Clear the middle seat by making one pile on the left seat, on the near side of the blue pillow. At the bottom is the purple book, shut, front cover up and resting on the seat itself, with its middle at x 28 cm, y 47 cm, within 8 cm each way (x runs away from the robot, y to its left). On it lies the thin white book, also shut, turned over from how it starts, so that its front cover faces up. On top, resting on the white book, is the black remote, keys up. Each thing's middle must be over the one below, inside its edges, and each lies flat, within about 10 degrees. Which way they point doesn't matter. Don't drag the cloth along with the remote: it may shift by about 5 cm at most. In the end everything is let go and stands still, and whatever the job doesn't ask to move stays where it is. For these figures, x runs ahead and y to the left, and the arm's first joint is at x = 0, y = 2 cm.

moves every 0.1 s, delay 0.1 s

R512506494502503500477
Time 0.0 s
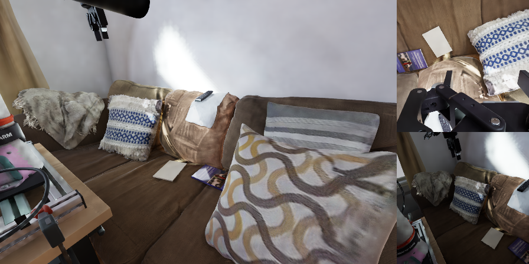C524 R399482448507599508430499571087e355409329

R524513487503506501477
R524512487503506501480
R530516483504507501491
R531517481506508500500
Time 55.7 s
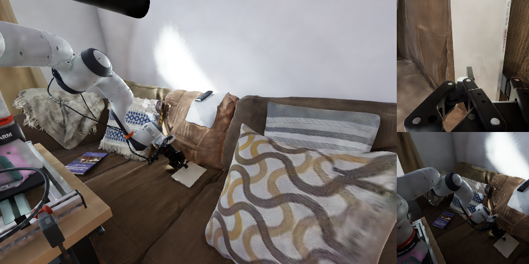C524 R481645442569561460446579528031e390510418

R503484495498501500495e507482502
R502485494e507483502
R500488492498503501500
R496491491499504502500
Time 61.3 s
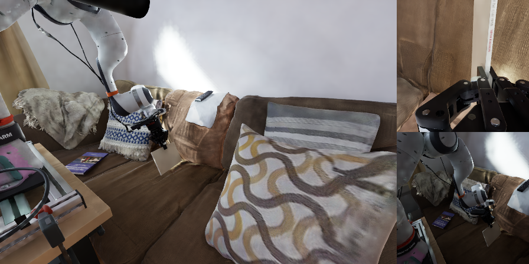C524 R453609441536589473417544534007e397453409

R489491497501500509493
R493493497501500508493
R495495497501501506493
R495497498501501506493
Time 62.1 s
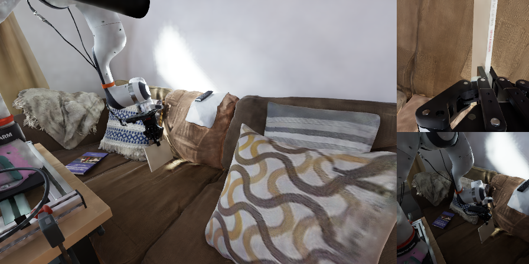C524 R445604441525594477412532535007e401445403

R502499498500501503493
R504501497
R505502497
R505503498
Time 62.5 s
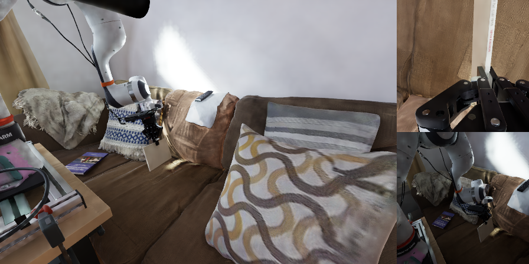C524 R444603441523595477411530535007e401444402

R506503498
R506502499
R507502499
R506502500
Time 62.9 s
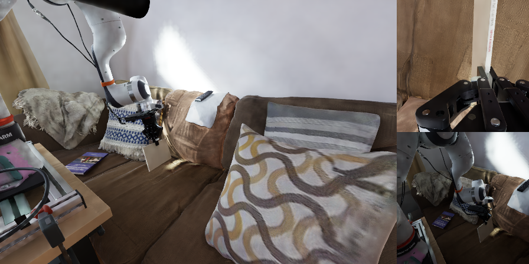C524 R445603440521595477411529536007e401444402

R504503501
R503503502
R502503503
R501503503
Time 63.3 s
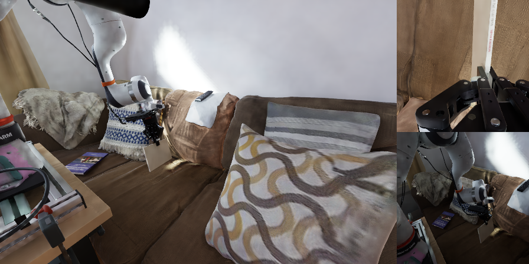C524 R445603440521595477411529536007e401444402

R501503502
R500503501
R500502501
hold
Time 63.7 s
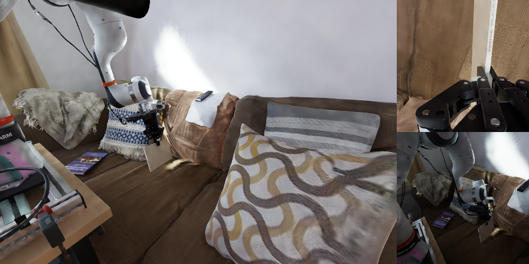C524 R446604440522595477411529536007e402445402

hold
hold
hold
hold
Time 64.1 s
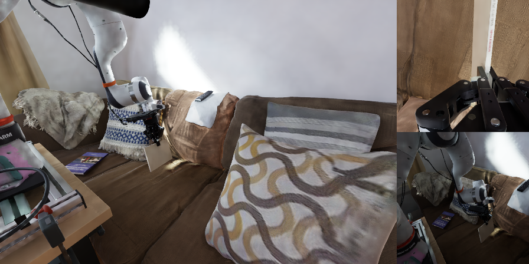C524 R446604441522595477411529535007e402445402

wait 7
R485498497501500504493
R470497495502499508493
R456496494503498512493
R447493492504497515493
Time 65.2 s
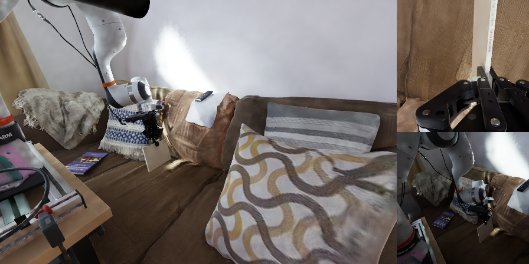C524 R441605441518595476410526535007e402444402

R445489491505497516493
R460488492505497513493
R461487493506497513493
R458488495506497513493
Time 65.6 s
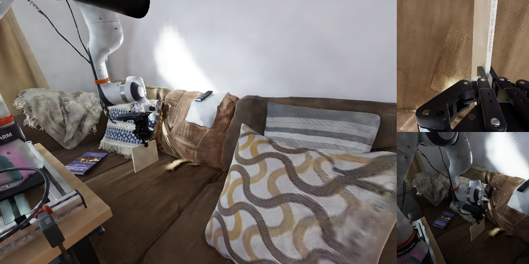C524 R427605439506597478407514534007e404442399

R451489496507497515493
R460489497506498512493
R459489498506498512493
R458489499507498512493
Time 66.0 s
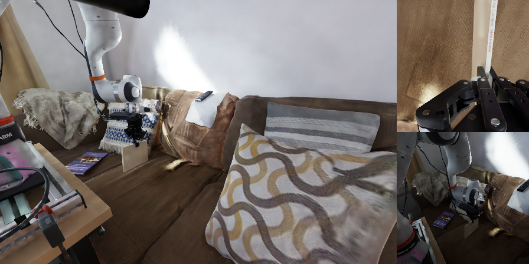C524 R415604439495598481405501532007e407440395

R452489501507497514493
R462490500507498511493
R462490501507498511493
R460491503507498512493
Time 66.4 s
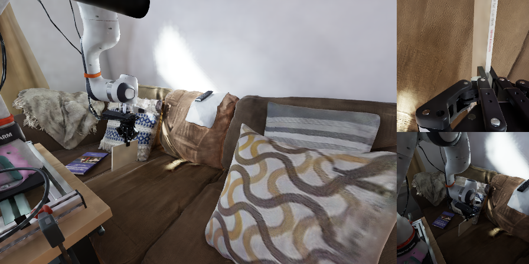C524 R403603439484597484405489530007e410440393

R454492505508498513493
R463494505507498511493
R461497507507498511493
R459498508507498513493
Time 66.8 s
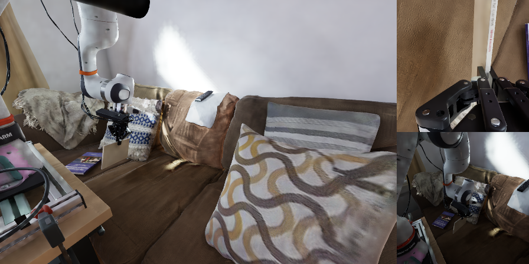C524 R391601440474596486406479527007e413440391

R452499511508499514493
R462499510508500512493
R462500512508500512493
R459500513508499513493
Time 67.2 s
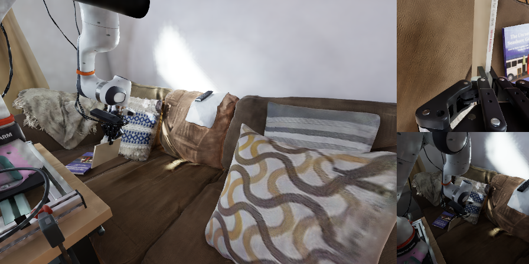C524 R379602441464593489409468525007e417444390

R453500515509499515493
R462500515508500512493
R462501517508500513493e521526499
R461502520508500513493
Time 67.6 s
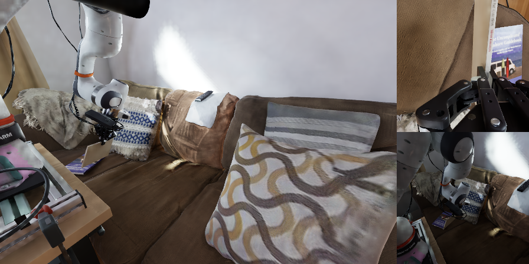C524 R367602443454588491412457521007e421450391

R456503524509500515493
R465502523508500512493
R464504524508501513493
R463506526509501514493
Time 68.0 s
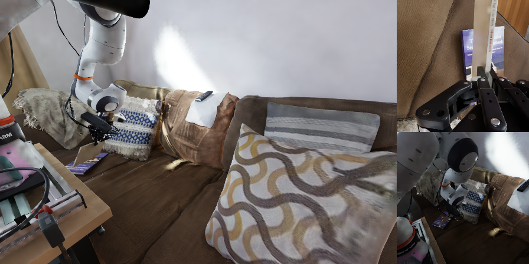C524 R356604445445583492417447518007e424457393

R458507529509501515493
R466505526508502513493
R466509528508502512493
R465511530508502512493
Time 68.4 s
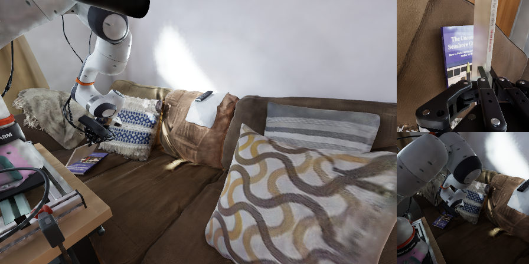C524 R345607448436577494423438514007e427468395

R461514533509501513493
R469511530508502510493
R469517530507502508493
R470522530506502506493
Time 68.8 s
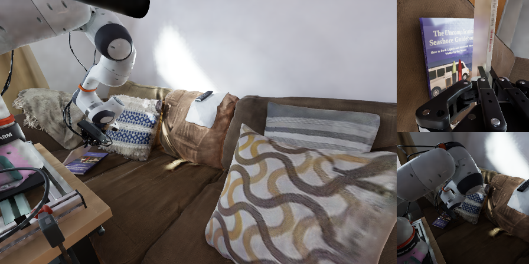C524 R336612452429571496430430512007e428480397

R474520529506502505493
R479521526505502503493
R486522522505502502493
R493518519505502501493
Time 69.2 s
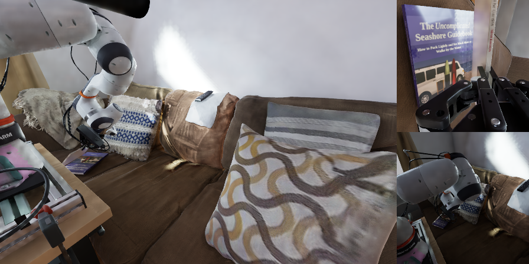C524 R328618456426568497432427511007e426489400

R498515516505502500493
R506515514505502500514
R512517512504502499507
R512525511504502499540
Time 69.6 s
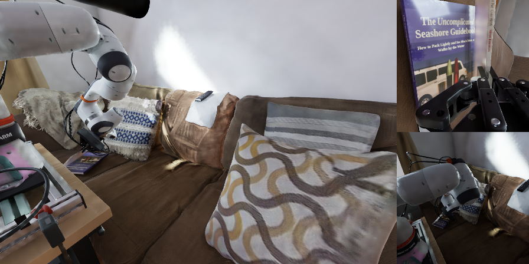C524 R328623457426567497433427510016e425494401

R510530509504502499534
R508531508504501500534
R508531508504501500524
R514522509504501500514e499517498
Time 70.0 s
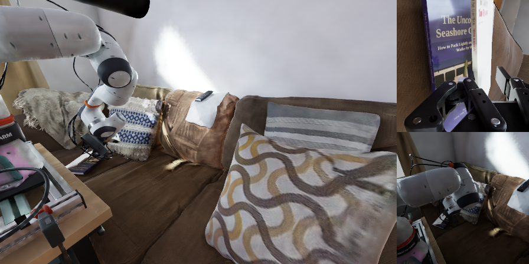C524 R331631457426568499433427511045e425499400

R521514509503501500500e502507496
R531493509
R539475509
R548453508502500500507
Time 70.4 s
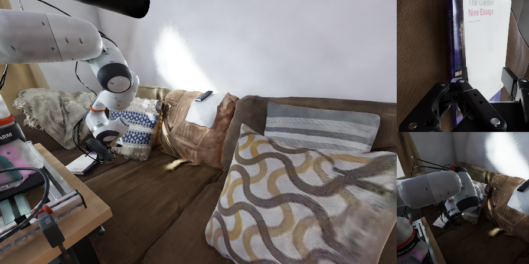C524 R337635457426568500433427510050e427500398

R555436505502500500507
R542443501502500500509
R538443496
R534446493
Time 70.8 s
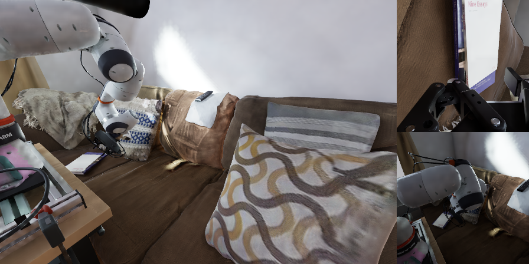C524 R351622460426567501433426510060e432491393

R523458494
R515469495
R508480496
R503487497
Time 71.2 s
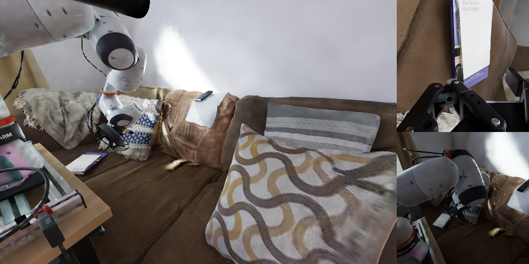C524 R356614459426567500433426510060e435483390

R502489499
R503490500
R504490501
R505492501
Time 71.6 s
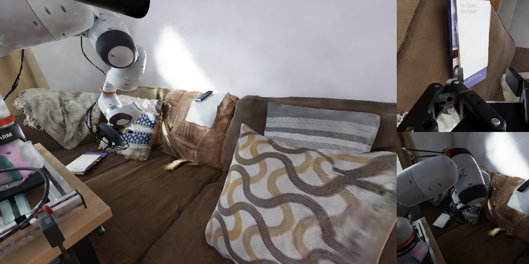C524 R356613458426567500433426510060e436481389

R504495501
R502499501
hold
R498502502
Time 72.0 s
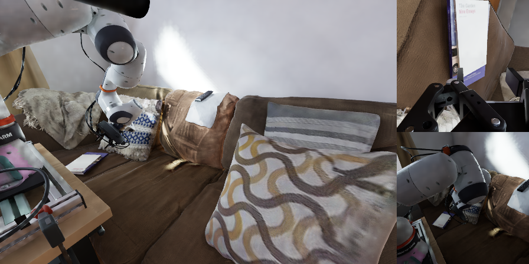C524 R357611458426568501433427509060e436480388

R498502502
R499502502
R499502502
R499502502
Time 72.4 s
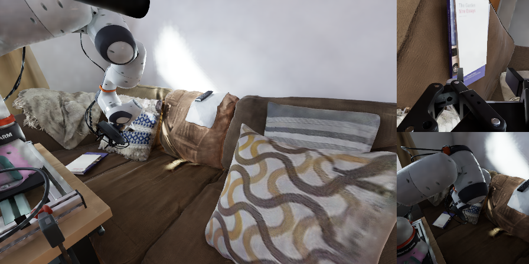C524 R356611458426567501433426509060e436480388

R499502501
R499502501
R499502501
R499502501
R499502501
R499502501
R499502501
R500502501
R500502501
R501502502
R501501502
R501501501
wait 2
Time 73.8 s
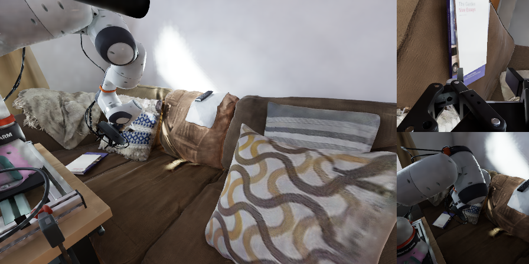C524 R356612459426567501433426509060e436480388

hold
R508488502501501497512
R516475504502502495512
R528456506503504492511
R539438505503506489500
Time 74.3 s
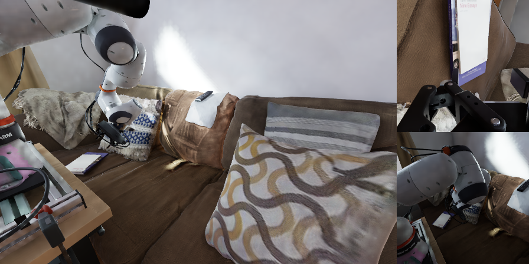C524 R359609462428569505431428508072e436476387

R548428500502508487500
R553424495501508486500
R555427492501509485500
R556432491501509485500
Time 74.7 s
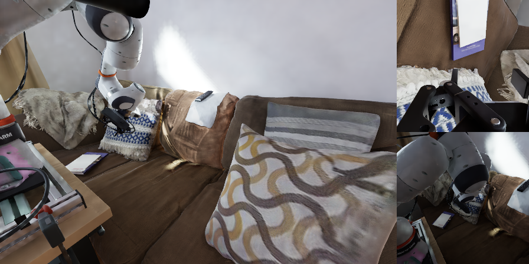C524 R373590468436575515425434509073e435461380

R557437491501509485500
R559441491500509485500
R561444493500509485500
R562447494500509485500
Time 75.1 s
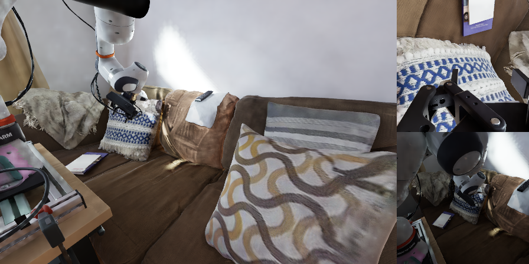C524 R391573472447581524418444512073e431444370

R563450494500509485500
R563453494499509486500
R557460494498509487500
R551466495498508489500
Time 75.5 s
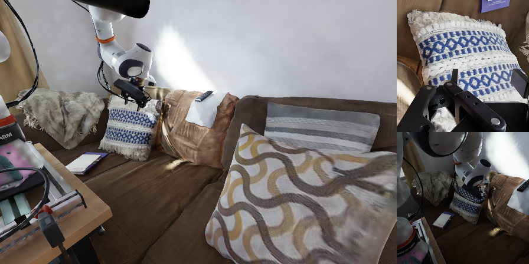C524 R409559475461586532413454517073e425434364

R546470497498507490500
R533478495498506493500
R534480496498506494500
R536480497498506494500
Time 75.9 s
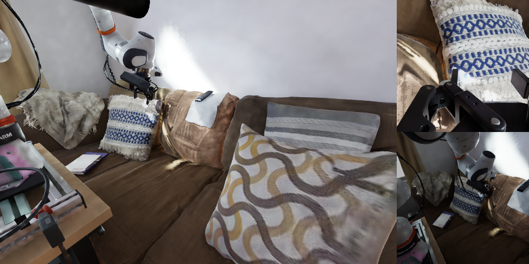C524 R421552478470588536410461520073e421429361

R542478500498506493500
R535482498498506494500
R538483498498506494500
R540484498498506493500
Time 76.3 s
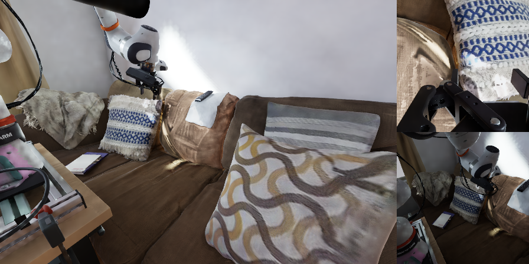C524 R431546481476588540409465523073e420427361

R546483500498507492500
R538487498497506493500
R539487501497506492500
R540488503498506492500
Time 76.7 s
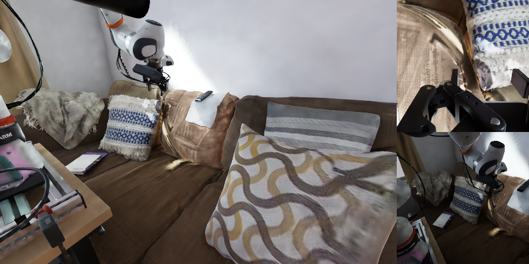C524 R442542483483589543409469527073e419427361

R545487505498506491500
R538489503498505493500
R540490505498506492500
R541491507499506492500
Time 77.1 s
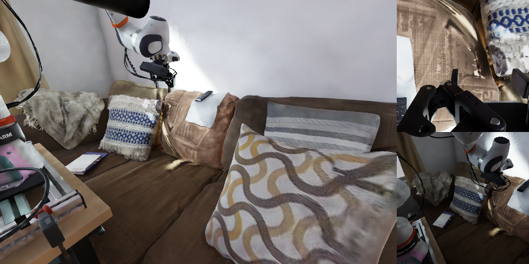C524 R453538486490589545408475530073e419427363

R546491510499507492500
R538493508500506493500
R540496510500506493500
R542498513501506493500
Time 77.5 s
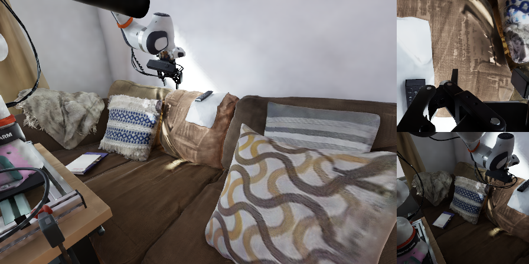C524 R464535489499589546408481534073e419429366

R547500517501507493500
R539502514501506495500
R540504517502506495500
R542505519502506494500
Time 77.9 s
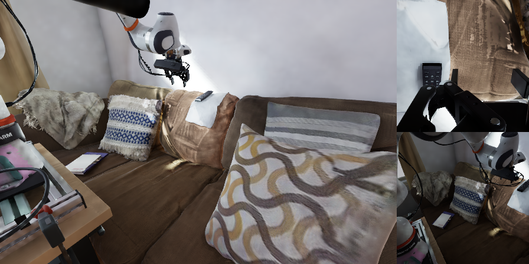C524 R475534494506588547408486537073e420432370

R547506521502507493500
R539506518502506494500
R539509520502506494500
R539511521502506494500
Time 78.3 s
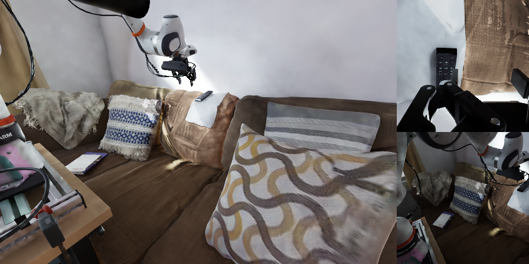C524 R485534499513586549409491541073e423437375

R540512521502506494500
R537512520502506494500
R529510515501505496500
R525509512501504496500
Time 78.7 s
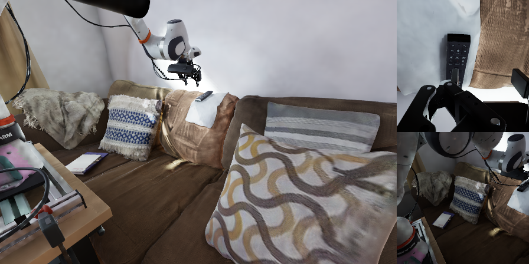C524 R493536505519584550410494544073e425442380

R522508510501504497500
R521508508501504497500
R520508507500504497500
R518508506500504497500
